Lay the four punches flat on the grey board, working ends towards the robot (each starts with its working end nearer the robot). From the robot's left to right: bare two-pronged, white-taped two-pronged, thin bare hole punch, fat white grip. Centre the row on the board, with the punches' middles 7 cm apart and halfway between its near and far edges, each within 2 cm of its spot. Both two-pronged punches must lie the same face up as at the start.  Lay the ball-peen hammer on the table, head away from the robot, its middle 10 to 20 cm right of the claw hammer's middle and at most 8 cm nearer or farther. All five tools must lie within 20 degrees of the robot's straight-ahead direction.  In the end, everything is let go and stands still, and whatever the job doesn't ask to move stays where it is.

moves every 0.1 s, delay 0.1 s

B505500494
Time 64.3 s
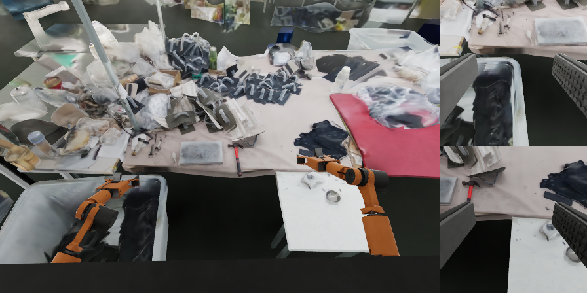C550 R596689396498567574600498504072e605647258 L399701377497566575600503502071e397650237 E500550

L504500500 B510501489
L504500500 B515501485
L503500500 B518502483
B519502483
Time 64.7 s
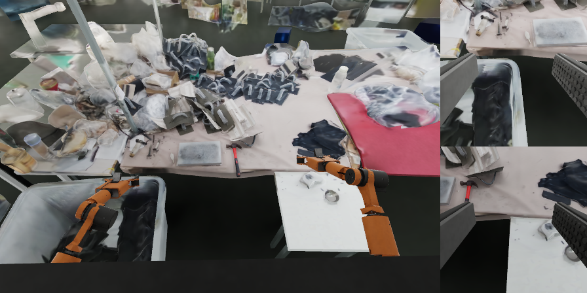C550 R596690391500567574600498501072e601649253 L398702377499566575600503499071e393651237 E500550

B520503483
B520503482
B520503482
B520503482
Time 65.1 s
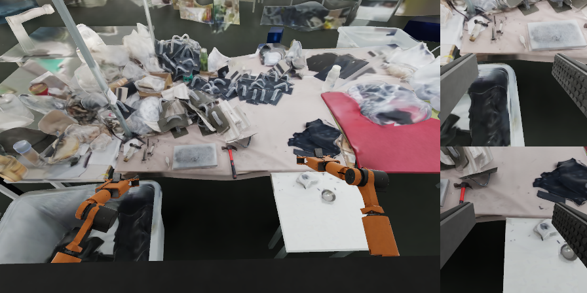C550 R597689397499567574600498503072e604647259 L399701379498566575600503501071e396649240 E500550

B519503482
B519503482
B519503482
B519503482
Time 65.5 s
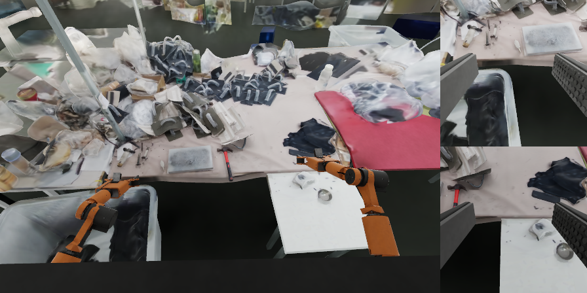C550 R597685400499567574600498502072e603644263 L399697384498566575600503501071e395646244 E500550

B519503482
B519504482
B519504482
B519504482
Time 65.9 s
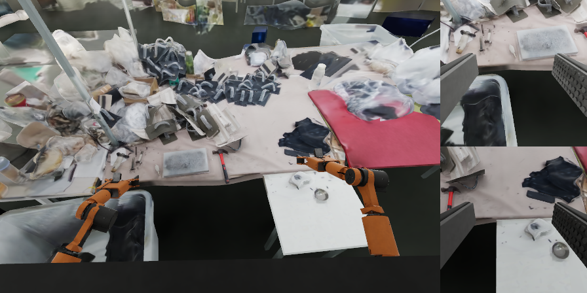C550 R598690395499567574600498503072e605648257 L400702377497566575600503501071e397650237 E500550

B520503482
B520503482
B520503482
B519503482
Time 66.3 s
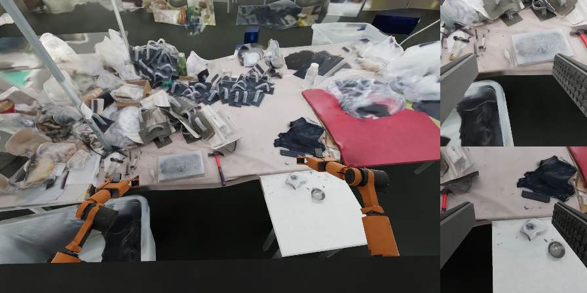C550 R600689399498567574600498504072e609647261 L402701379496566575600503503071e401650239 E500550

B519503482
B519502482
B519502482
B520502482
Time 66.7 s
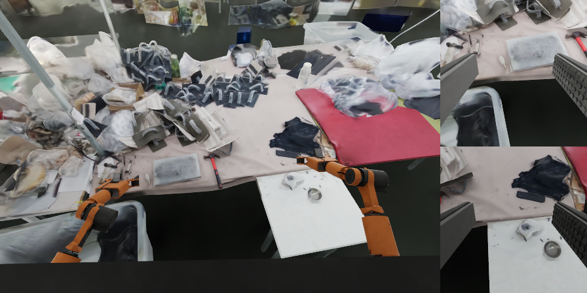C550 R596687394499567574600498503072e603646257 L398699377498566575600503501071e394648237 E500550

B520501482
B520501482
B520501482
B520501482
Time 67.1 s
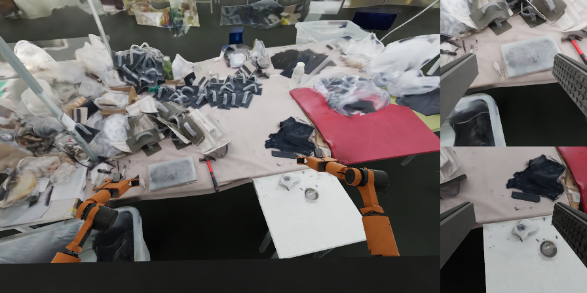C550 R597693393499567574600498502072e604651256 L399705377498566575600503501071e395653237 E500550

B520501482
B520501482
B519501482
B519501482
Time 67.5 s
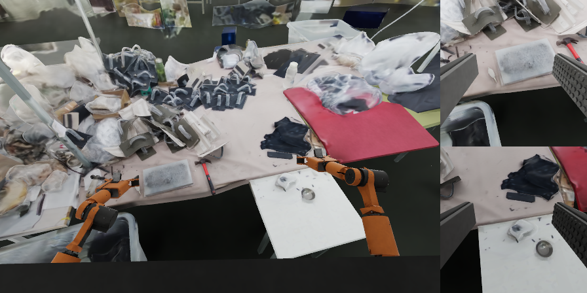C550 R599690401497567574600498505072e609648264 L402702380496566575600503503071e401651240 E500550

B519501482
B520501482
B520501482
B520501482
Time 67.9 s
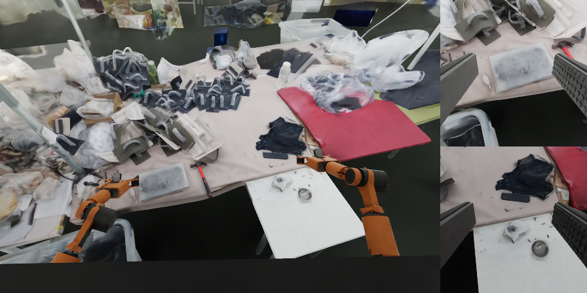C551 R595691392499567574600498503072e602650255 L397703375498566575600503501071e394652235 E500550

B520501482
B520501482
B520501482
B520501482
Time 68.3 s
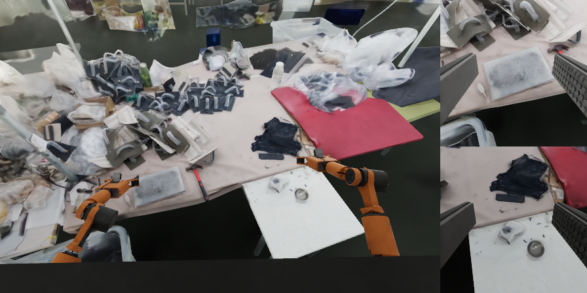C550 R599691396498567574600498504072e607649259 L401703377497566575600503502071e399652237 E500550

B520501482
B520501482
B520501482
B520501482
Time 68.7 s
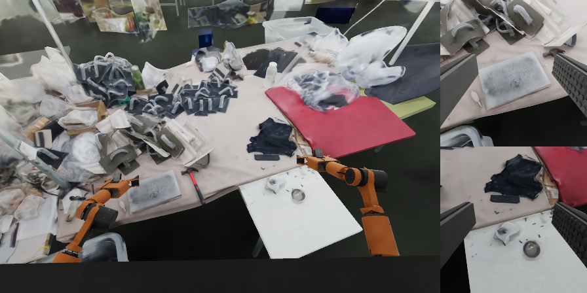C550 R597688394499567574600498503072e604647257 L399700378498566575600503501071e395649238 E500550

B520501482
B519501482
B520501482
B520501482
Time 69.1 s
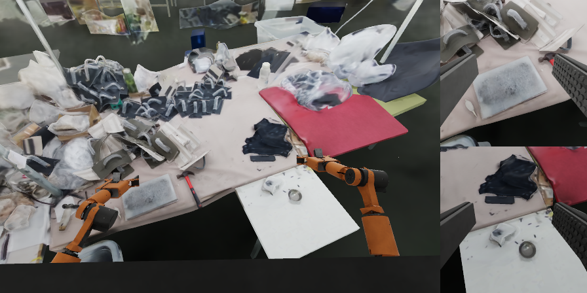C550 R597691395499567574600498503072e605649257 L400703378498566575600503501071e396652238 E500550

B520501482
B520501482
B520501482
B520501482
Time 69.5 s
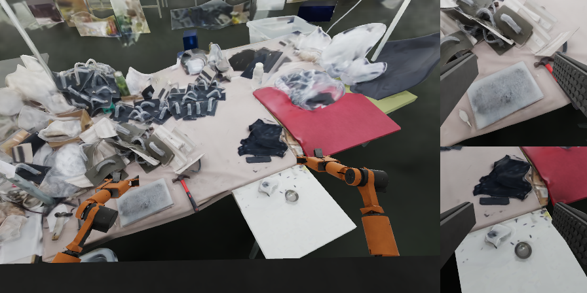C550 R595689397499567574600498502072e601647259 L397701381498566575600503500071e393650241 E500550

B520501482
B520501482
B520501482
B520501482
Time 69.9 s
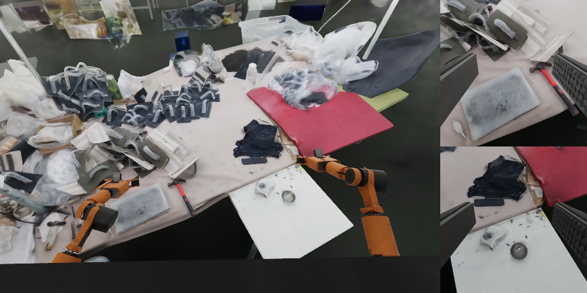C550 R596692398499567574600498503072e604650260 L399704380497566575600503501071e396653240 E500550

B520501482
B520501482
B520501482
B520501482
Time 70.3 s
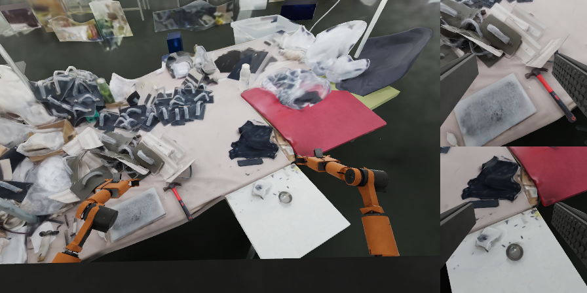C550 R597691393499567574600498503072e605649255 L399703375497566575600503502071e396652235 E500550

B520501482
B519501482
B519501482
B519501483
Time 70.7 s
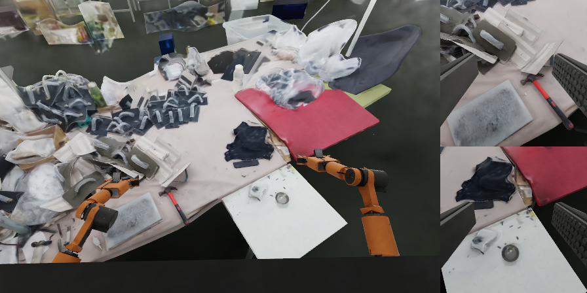C550 R598690397499567574600498503072e605649259 L400702380498566575600503501071e397651240 E500550

B520501482
B520501482
B520502482
B520502482
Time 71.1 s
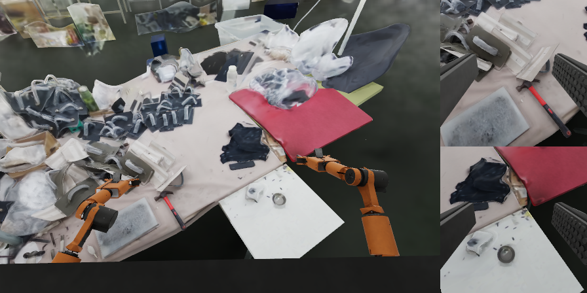C550 R597691391499567574600498502072e604649253 L400703375498566575600503500071e395651235 E500550

B520502482
B520501482
B520501482
B520501482
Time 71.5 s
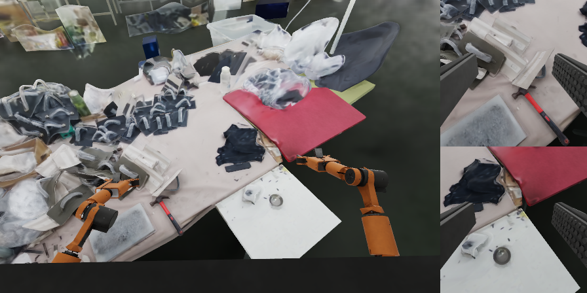C550 R599690397499567574600498503072e607648259 L401702379497566575600503502071e398651239 E500550

B520501482
B520501482
B520501482
B516501487
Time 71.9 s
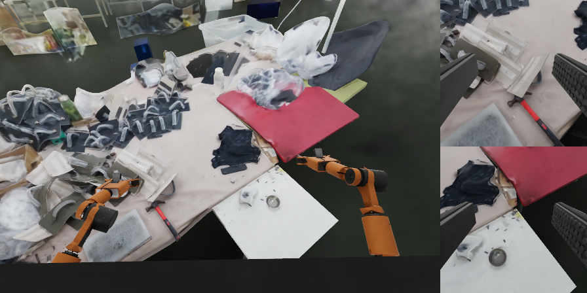C550 R596690397499567574600498503072e603648259 L399702380498566575600503501071e395651239 E500550

B511501492
B506500496
hold
hold
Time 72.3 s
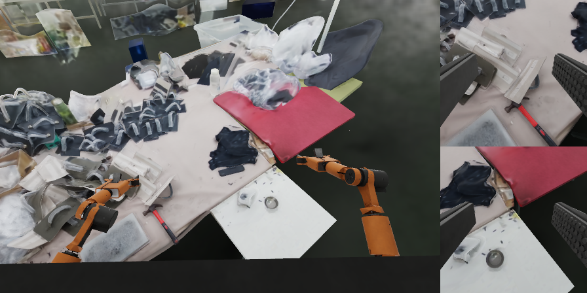C550 R596688395499567574600498503072e604646257 L398700377497566575600503502071e395649237 E502550

hold
E635500
E635500
E592500
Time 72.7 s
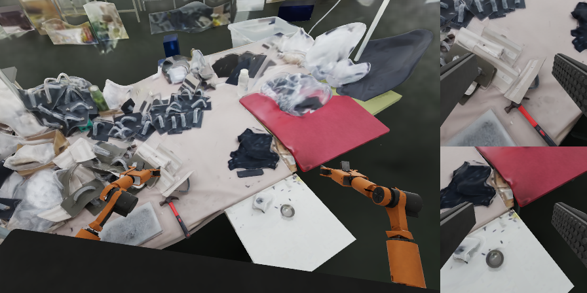C550 R620689379509567573599498489072e608647242 L422701389508566575599503487071e399650251 E513550

E527500
hold
hold
L496505500e499500501
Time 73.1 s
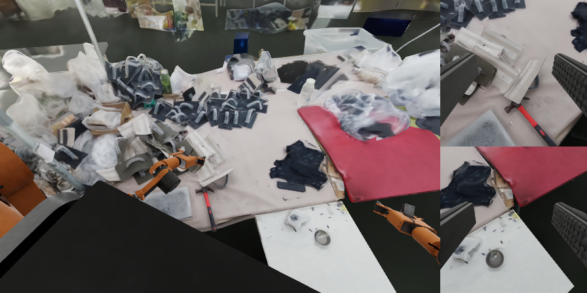C550 R657689333532567567591498458072e602647207 L472701406531566568590503456071e406650283 E527550

L485517501497500502500e495499502
L470533502495500505500e492498506
L454547501493499506500e487497506
L436557502491497507500e484496509
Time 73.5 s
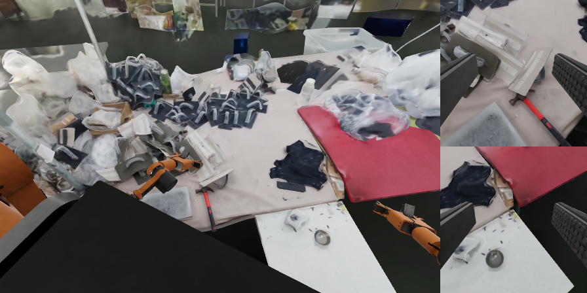C550 R657689333532567567591498458072e602647207 L461714406528572564590504456071e403649284 E527550

L422561500489495507500e481495510
L407562497488493506500e478494512
L394559494489491505500e476492512
L385552490489489504500e476491512
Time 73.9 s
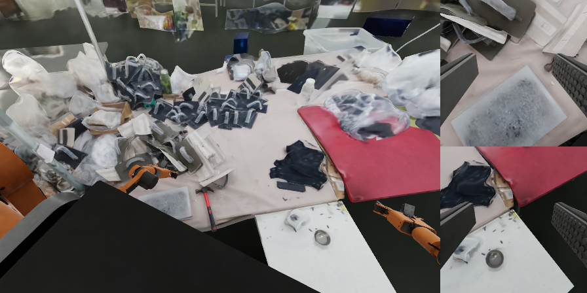C550 R657689333532567567591498458072e602647207 L422741404515584552593506464071e394646288 E527550

L380543485490486502500e475490513
L379533482493482500500e475489512
L380525478495480500500e476488512
L386516476497480499500e477487513
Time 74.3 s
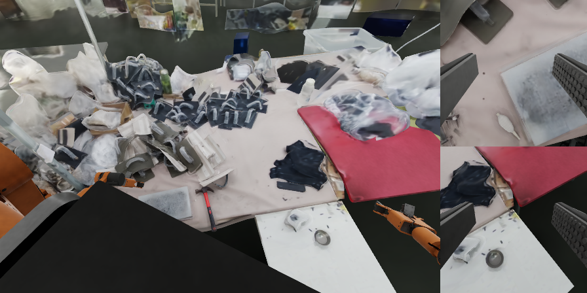C550 R657689333532567567591498458072e602647207 L371757394502590543599504487071e384642293 E527550

L396508475500479498500e478487511
L404503473501478498500e480487510
L415499473502479499500e482488509
L429496475503481499500e485489508
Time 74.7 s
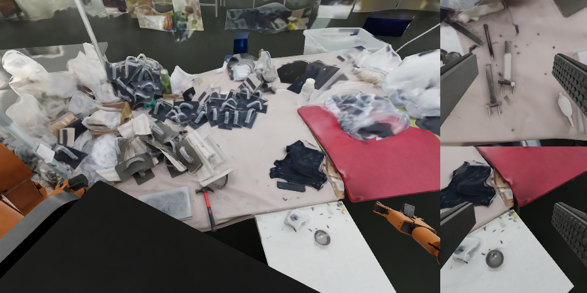C550 R657689333532567567591498458072e602647207 L330759382491590543598502517071e376637298 E527550

L443496476503484499500e487491506
L457496480503486499500e490493504
L468496485502489500500e493495503
L483498492501494500500e497497502
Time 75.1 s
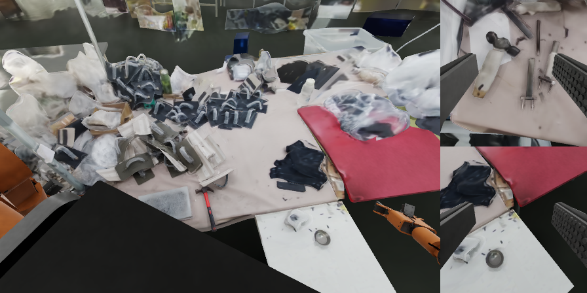C550 R657689333532567567591498458072e602647207 L310758372483589543593500537071e371634300 E527550

L494499498e498498502
hold
hold
hold
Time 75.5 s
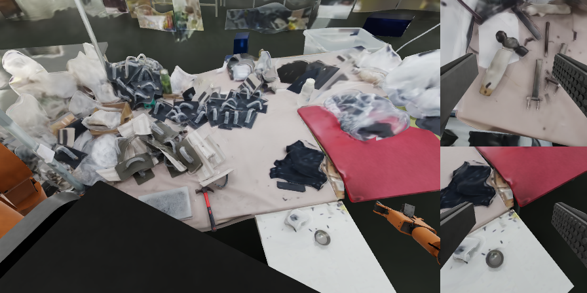C550 R657689333532567567591498458072e602648207 L309758372482588543592500538071e369632302 E527550

hold
L498505501499503500500
L496509502497505500500
L492506507498503499500
R500502500 L496512504497506499500
L496513502497506499500
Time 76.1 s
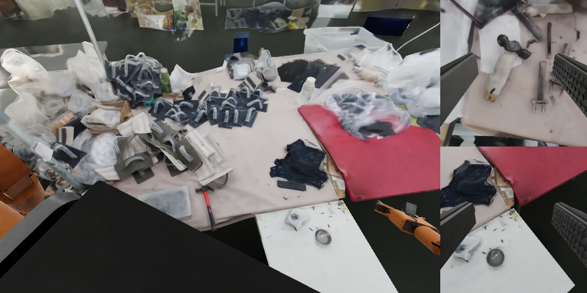C550 R656685334531568567591499459072e603647208 L306756372485590541595501532071e366627307 E527550

L496513502496506500500
R500495500 L495512502496506500500
R500493500 L495511503497506500500
R500493499 L495512502497506500500
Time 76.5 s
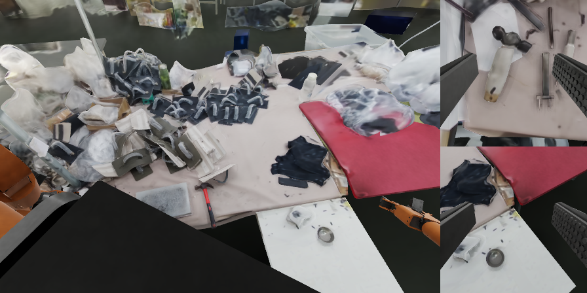C550 R656681333532568566590499457072e602650209 L306755377490592537598501522071e362628313 E527550

R500492499 L496512502497506499500
R500492499 L496513503497506499500
R500492499 L495513503496506500500
R500492499 L496512503496506500500e494517506
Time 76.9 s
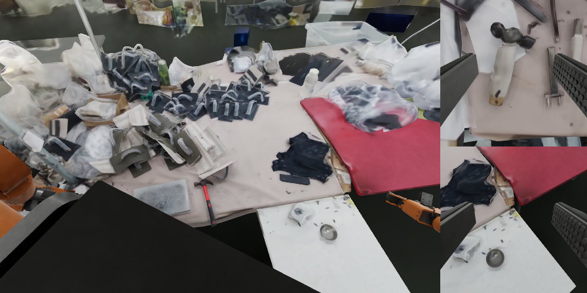C550 R656674331532568567591499458072e605651211 L303753373494594533599502513071e358625312 E527550

R500490500 L496512503497506499500e494517506
R499491499 L495513502497506499500
R499492499 L494513501496506499500
R500491499 L495512503496506499500
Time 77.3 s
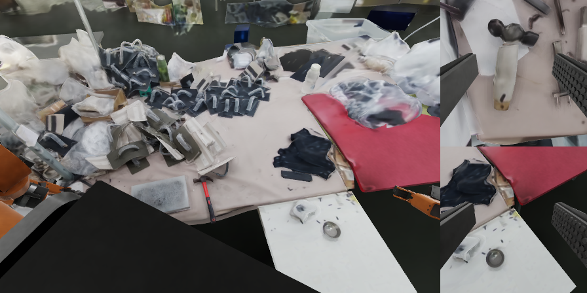C550 R657658334532568567591499458072e608644217 L303741377497596529600502504071e357615318 E527550

R500491499 L495513502497506499500
R500490499 L497508502498504499500
R500490499 L497508501498503499500
R499490499 L497508502498504499500
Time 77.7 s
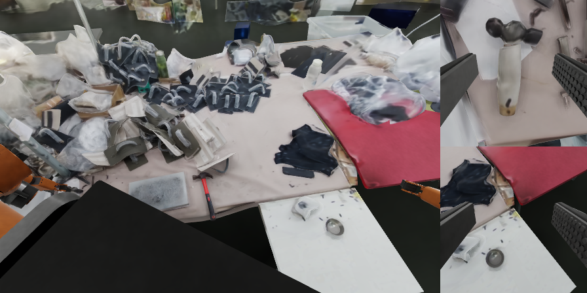C550 R656651335531568567591499459072e611644223 L300738376499597526600501499071e353612319 E527550

R499491499 L497508501498504500500
R500492499 L498506501
R500491499 L499505500499501500500
R500491499 L498505501498502499500
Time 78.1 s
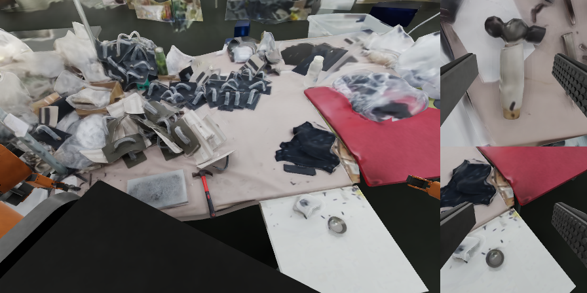C550 R657643335531567567591499459072e613641226 L300733376500597524600501495071e352609320 E527550

R500494500 L498506501498503499500
R500495500 L498506502498503500500
R499495500 L498504501
R500494500 L499502501
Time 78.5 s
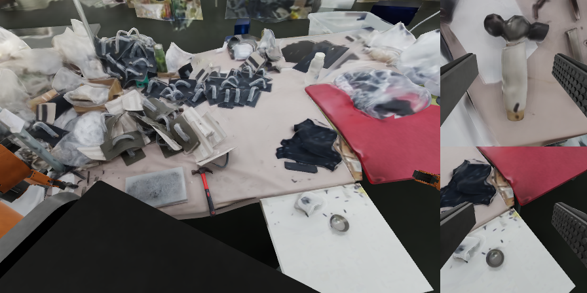C551 R654643331532567567591499458072e612644226 L297735375502598521600500491071e348612319 E527550

R500493499
R500494500
R500497500
R500498500
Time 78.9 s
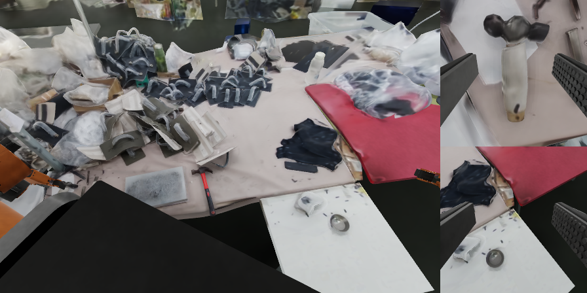C550 R659636336531567567591499459072e618638231 L302729377502598521600500491071e353606322 E527550

hold
hold
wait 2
L500509499500501500491
L500517499500501499491
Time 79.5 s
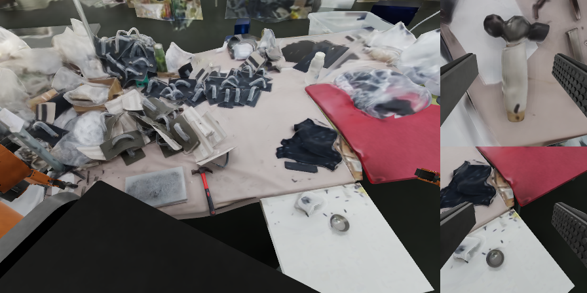C550 R659636335531568567591499459072e618639232 L301730377501598521600501491070e353608322 E527550

L500512499500500499492
L500511500
R500497499 L500513499
R500496499 L500513500
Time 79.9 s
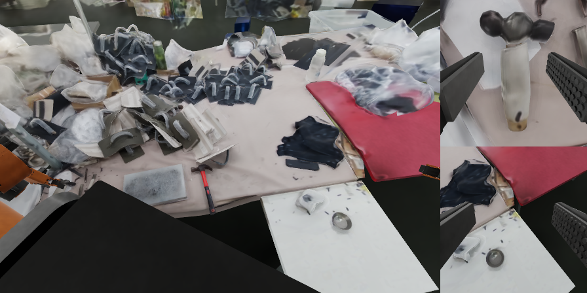C549 R655629339531568567591499459072e616634238 L298727380502598521600500491062e349604324 E527550

R500495500 L500507500
R500495500 L500506500
R500495499 L500506500
R500496500 L500507500
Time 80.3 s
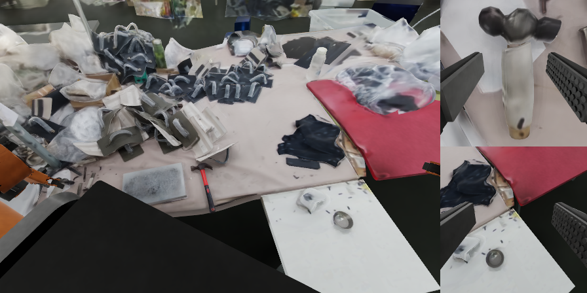C550 R654625331532568566591499458072e614632233 L296726378502598522599500489062e347603322 E527550

R500498500 L500507500
R500498500 L500506500
R500498500 L500507500
R500497500 L500505500
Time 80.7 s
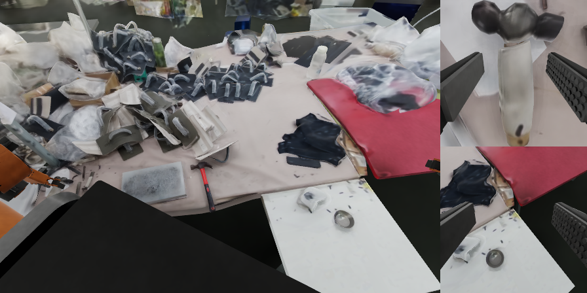C549 R655622337532568566591499458072e617630240 L298726383503598522599500489062e349603327 E527550

R500498500 L500503500
R500498500
hold
R500498500
hold
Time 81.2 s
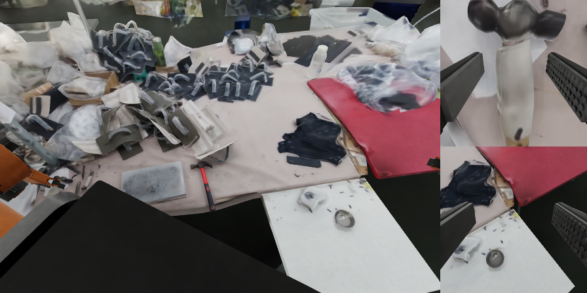C550 R654619336531567567591499458072e617628240 L297724379503598521600500490062e347601324 E527550

hold
hold
hold
L500500500500501500460
L500500500500501500460
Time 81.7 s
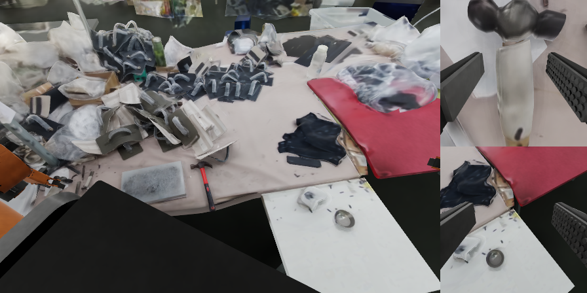C550 R654619336531568567591499458072e617627240 L297724379503598521599500490052e347601324 E527550

L500500500500500500460
L500500501500500500463
L500500500500500500463
L500501500500500500463
